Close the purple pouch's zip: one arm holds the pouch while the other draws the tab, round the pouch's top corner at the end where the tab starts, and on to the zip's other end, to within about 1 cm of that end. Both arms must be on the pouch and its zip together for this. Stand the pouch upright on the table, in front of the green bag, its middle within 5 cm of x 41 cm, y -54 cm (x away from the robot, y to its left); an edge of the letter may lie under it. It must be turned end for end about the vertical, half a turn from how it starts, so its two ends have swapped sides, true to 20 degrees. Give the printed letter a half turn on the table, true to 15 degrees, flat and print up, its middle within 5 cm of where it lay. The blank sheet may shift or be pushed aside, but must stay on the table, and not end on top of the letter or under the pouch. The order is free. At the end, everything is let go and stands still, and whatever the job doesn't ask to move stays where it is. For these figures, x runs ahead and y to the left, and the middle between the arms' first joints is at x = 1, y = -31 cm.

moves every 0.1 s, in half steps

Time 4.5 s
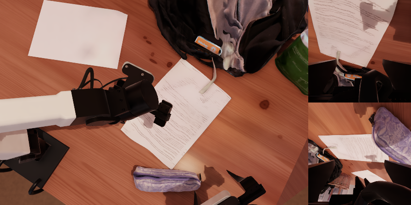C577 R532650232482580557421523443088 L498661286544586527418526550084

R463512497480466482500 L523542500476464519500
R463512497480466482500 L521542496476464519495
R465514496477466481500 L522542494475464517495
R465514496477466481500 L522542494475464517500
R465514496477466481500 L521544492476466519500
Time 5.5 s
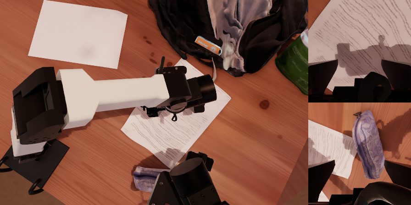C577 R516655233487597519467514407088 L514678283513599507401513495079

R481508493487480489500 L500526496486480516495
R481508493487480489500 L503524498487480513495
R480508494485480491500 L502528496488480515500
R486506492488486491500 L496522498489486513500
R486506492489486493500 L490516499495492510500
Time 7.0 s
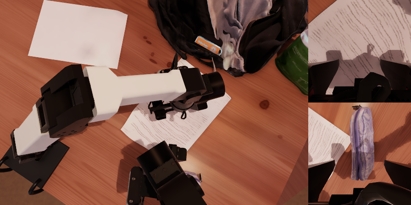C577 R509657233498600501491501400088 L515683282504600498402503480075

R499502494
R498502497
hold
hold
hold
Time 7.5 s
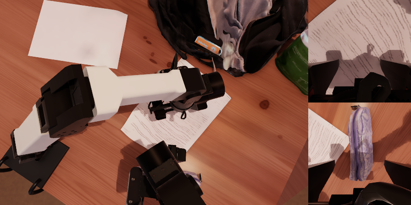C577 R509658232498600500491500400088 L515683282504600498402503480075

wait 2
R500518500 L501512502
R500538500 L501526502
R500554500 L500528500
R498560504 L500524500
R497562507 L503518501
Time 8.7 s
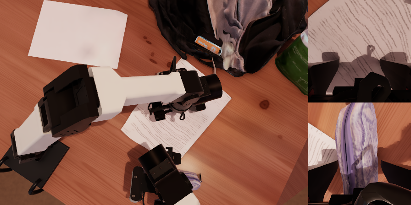C577 R509679232498600499492499400066 L515687282504600498402504480075

R499502503503500501460 L503516501
R502500503503500501460 L502516499
R502500503502500499460 L502516499
R502500503502500499460 L502516499
R502500503502500499460 L502516499
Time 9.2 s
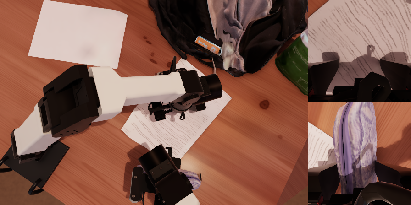C577 R508679232498600500492499400050 L515687282504600498402504480075

R502480503502504499490 L502516499
R501458502502506499490 L502516499
R530456491500518500490 L502516499
R559470478497526499490 L502516499
R562482474496526498490 L500516500
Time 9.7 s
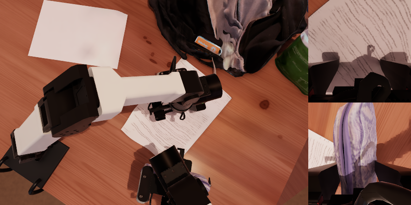C577 R515672231498600502482501402050 L515687282504600498402504480075

R561492477497526499490 L500516500
R568498482497528499490 L502516499
R571500482497528499490 L502516499
R569500493497528499490 L500516500
R573500505497528499490 L500516500
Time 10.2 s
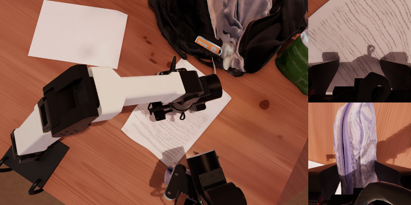C577 R531671228498600501460501409050 L515687282504600498402504480075

R566500509500526500490 L500516500
R565500514500524500490 L500516500
R566500523500524500490 L500516500
R565500530500524500490 L500516500
R564500536500526500490 L500516500
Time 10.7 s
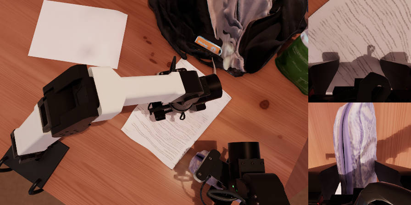C577 R547671233499600501441500420050 L515687282504600498402504480075

R563500541500528500490 L500516500
R557498540500526500490 L500516500
R555498544500526500490 L500516500
R554498549500528500490 L500516500
R549500550500528500490 L500516500
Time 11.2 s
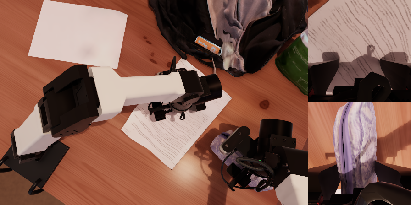C577 R561671244499600502425501434050 L515687282504600498402504480075

R547500551498528501490 L500516500
R547500551498530501490 L500516500
R546500549498530501490 L500516500
R541502548498528501490 L500516500
R535502542498524501490 L500516500
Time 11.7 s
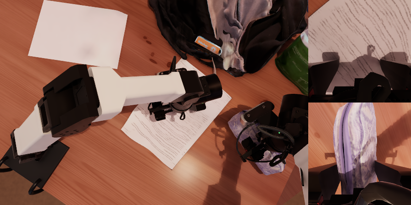C577 R572671257500600503413501451050 L515687282505600498402504480075

R530502533497520502490 L500516500
R523500526497518502490 L499516498
R516500518497514502490 L499516498
R513500513498512501490 L500516500
R512502512498510501490 L500516500
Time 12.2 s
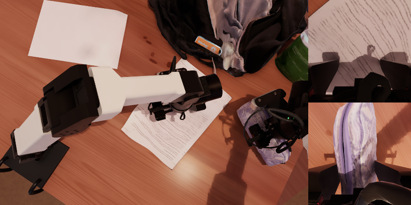C577 R577671263500600503408501461050 L515687282505600498402504480075

R511502510498510501490 L500516500
R508502509498508501490 L500516500
R508500509498508501490 L500516500
R508502509498508501490 L500516500
R508502505497508502490 L500516500
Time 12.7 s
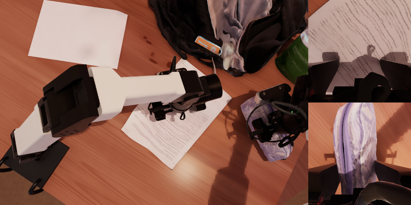C577 R579672266500600503406501465050 L515687282505600498402504480075

R504502500 L499516498
L499516498
L500516500
L500516500
L500516500
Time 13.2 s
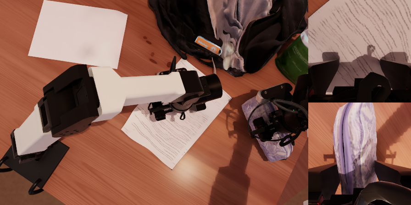C577 R579672266499600501406500467050 L515687282505600498402504480075

L500516500
L499516498
L499516498
L500516500
L500516500
L500516500
L500516500
L499516498
R500500500500528500490 L499516498
R500500500500558500490 L500516500
R500500500500590500490 L495512491
R500500500502606499490 L490510483
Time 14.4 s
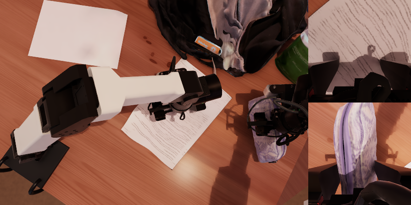C577 R579672266499600502400499505049 L515687282506600499402505480075

R500500500500616500490 L486510478
R501500502499618498490 L483510475
R501498502501618497490 L486512478498534504500
R502500499499618498490 L491512485498566504500
R502500499499618498490 L494512490498602504500
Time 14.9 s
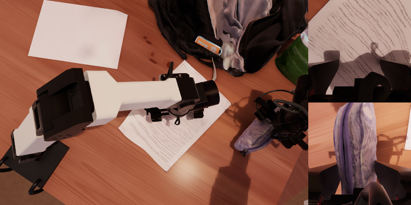C577 R577672266500600501442499581049 L514687279505600499400505504074

R503498501501618497490 L496510493498620504500
R504498500500606496490 L494512494500630504500
R504498500501594497490 L494512494499632503500
R504498500501556497490 L494512494499634503500
R504498500501526497490 L496512493498634504500
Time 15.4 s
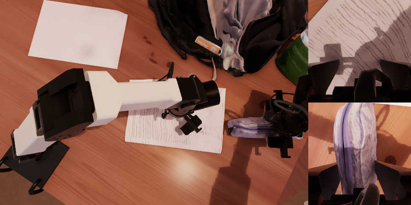C577 R577672267500600501504499600049 L514687281502600496446504584074

R504500500498508497490 L495512491498634504500
R503500498 L495512491499634505500
R505500497 L495512491498636504500
R504500495 L494512490498636504500
R504508495498506497490 L492510491498636504500
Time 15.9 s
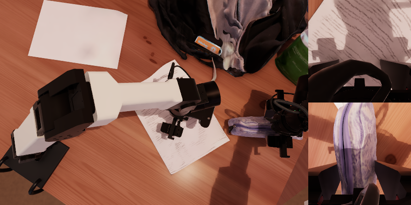C577 R577672267501600500507500600049 L516687280498600498543503590074

R502514496499512498490 L492510491499634505500
R501520502501516497490 L493512493499622505500
R502520503502518499490 L493512493499604505500
R502520503502516499490 L493512493498586504500
R502514503502510499490 L493512493498558504500
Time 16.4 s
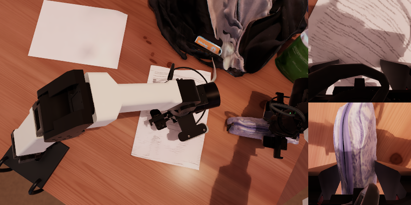C577 R577676266501600500518500598049 L516687280497600502594503533074

R502514503 L493512493498550504500
R501514502 L493510493498550504500
R501518502 L493510493498556504500
R501514502 L495512491498546504500
R501508502500502500540 L495512491496526505500
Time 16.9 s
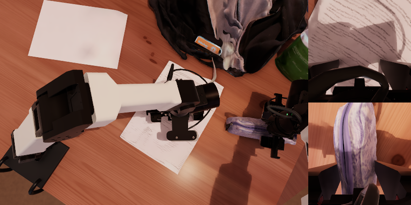C577 R577679266502600500519500598052 L516687279497600504600503499074

R501504502500502500540 L495512491495512503500
R501504502500500500533 L493512493495506503500
R501502502500500500513 L495510491495504503500
L495512491
L493512493
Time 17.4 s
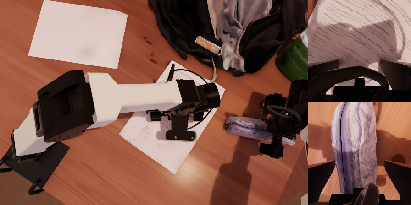C577 R577679267502600500520500598087 L516687279496600504600504496074

L495510491
L496508493
L495508491
L495508491
L496510493
L496510493
L495508491
L496508493
L496508493
L496508493
L496508493
L495508491
L496508493
L496508493
L495508491
R489478502 L497486495
R478456502501498497500 L498464497
R465436500 L504456495489494497500
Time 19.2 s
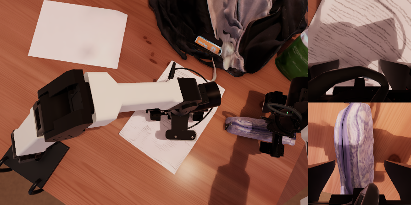C577 R575674268502600501519498598087 L516685279495600503600505496074

R462428500500496496500 L513452494484488489500
R465428496 L519456493482484485500
R478456495 L514470492487488489500
R470472486504490488494 L519476489482484485500
R460476480511480479494 L523478488476478480500
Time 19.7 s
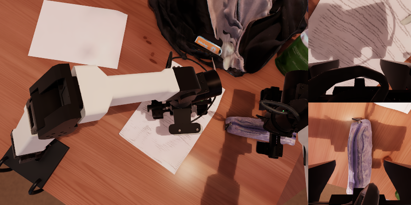C577 R569663267505600502516497599085 L518680279502600493600499504074

R453476484517472473487 L533474489471474476500
R461490486518470472490 L538474489470472474500
R466500483519470470487 L537476487470472474500
R467498488519470470491 L538476489471472471500
R469498491521470469488 L539476490471474471500
